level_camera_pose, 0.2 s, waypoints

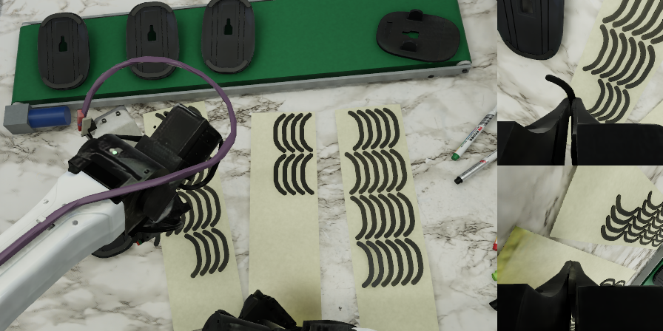R -74 805 129, -49 81 32, -56 -58 59, 0. L -203 753 240, -32 89 32, 84 11 54, 5. Camera 852, -9 92 38, 100 9 0
R482701282451581532444442559000 L449688310468589532584511554005

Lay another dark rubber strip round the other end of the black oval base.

R486689289446576537462439569000 L447688310473591531576500565000
